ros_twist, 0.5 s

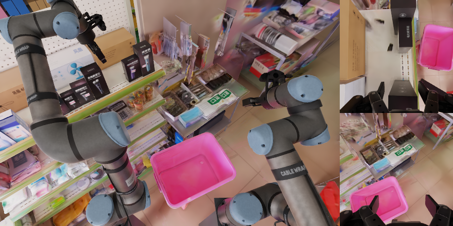R 374 -361 130, 49 1 -87, 1 -100 -1, 88. L 612 332 197, 14 -18 -97, -81 -58 -1, 68. Camera -125 9 788, 57 0 -82, -1 -100 -1

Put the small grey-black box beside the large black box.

right_twist: {linear: {x: 0.000, y: 0.000, z: 0.000}, angular: {x: 0.00, y: 0.00, z: 0.00}}
right_gripper: {position: 0.088}
left_twist: {linear: {x: -0.110, y: 0.113, z: -0.011}, angular: {x: 0.03, y: 0.04, z: -0.03}}
left_gripper: {position: 0.068}
